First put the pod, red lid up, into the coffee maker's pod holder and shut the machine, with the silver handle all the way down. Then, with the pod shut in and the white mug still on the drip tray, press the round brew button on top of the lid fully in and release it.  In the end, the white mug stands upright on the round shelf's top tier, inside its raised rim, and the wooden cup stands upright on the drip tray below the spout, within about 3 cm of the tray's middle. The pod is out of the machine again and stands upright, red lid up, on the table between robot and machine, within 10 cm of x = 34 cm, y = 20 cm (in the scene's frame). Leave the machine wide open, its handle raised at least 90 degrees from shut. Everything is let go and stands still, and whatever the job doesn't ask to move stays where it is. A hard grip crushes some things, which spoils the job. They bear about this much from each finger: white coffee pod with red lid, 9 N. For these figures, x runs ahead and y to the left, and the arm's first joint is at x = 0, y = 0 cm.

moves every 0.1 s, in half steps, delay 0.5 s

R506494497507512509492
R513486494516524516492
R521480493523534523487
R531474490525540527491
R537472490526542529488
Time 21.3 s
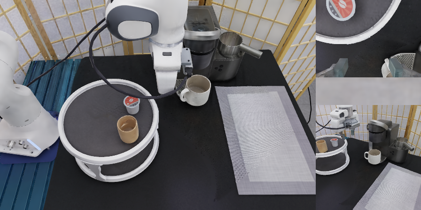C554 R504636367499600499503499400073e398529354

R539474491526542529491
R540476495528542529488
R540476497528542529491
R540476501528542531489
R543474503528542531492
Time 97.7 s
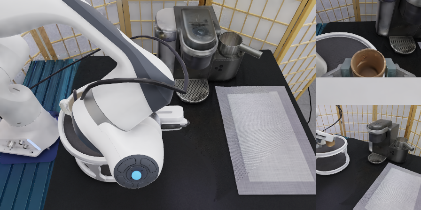C554 R491632345496558581400499496053e407530345

R593510555
R576508545
R576514547
R581520551
R585522552506504499500
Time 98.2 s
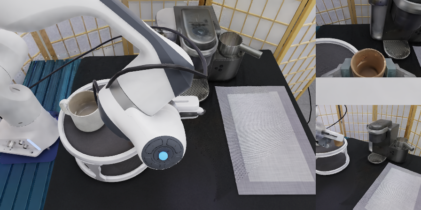C554 R500633353496558582400499496053e412532345

R587538556
R586552558
R579560553
R572572548
R568580544
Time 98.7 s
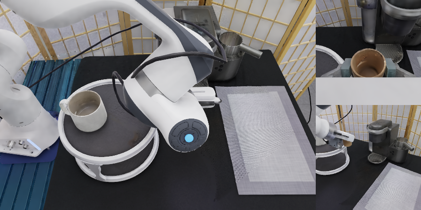C554 R512634362497558582400499496053e421534347

R566586543
R552564532506500497500
R550566534505500495500
R551568538505500493500
R553574542507500493500
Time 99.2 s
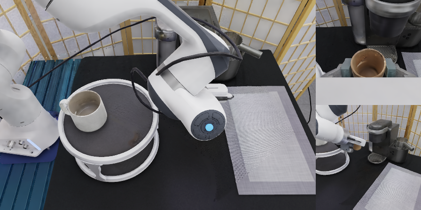C554 R523644371496558581400498497053e431539348

R549580557507500493500
R546584567507500493500
R540574564505500493500
R531564573505500493500
R526556580507500493500
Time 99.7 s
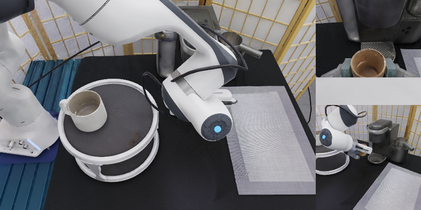C554 R529656377496558581400497497053e441546349

R521544574507502493500
R517540573505502495500
R516536567505502495500
R515532561505502495500
R516528546507502495500
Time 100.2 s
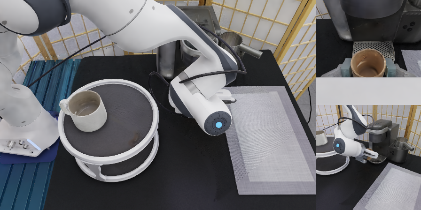C554 R533668388496558581400497497053e449552352

R515526541507502495500
R514524535507502495500
R516522530505502493500
R516520530505502493500
R513518529505502493500
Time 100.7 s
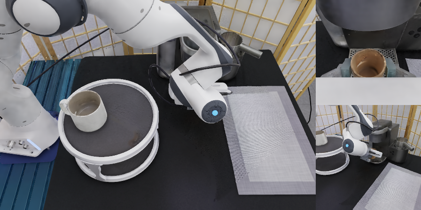C554 R533673400495558581400497496053e452555356

R513522525505502495500
R512526519505502495500
R514530514507502495500
R516526512507502495500
R516522512507502495500
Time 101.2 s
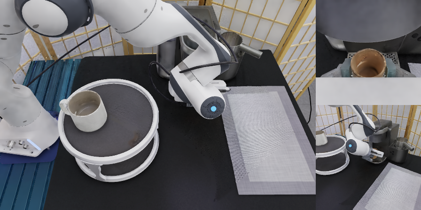C554 R533674404495558581400497496053e453557357

R516516512507502493500
R514512512507502493500
R514510512507502493500
R511510509505502495500
R507510505
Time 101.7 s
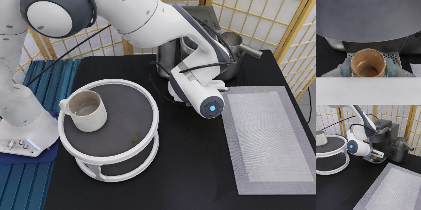C554 R533677404495558581400497496053e454558358

R504506502
hold
hold
hold
hold
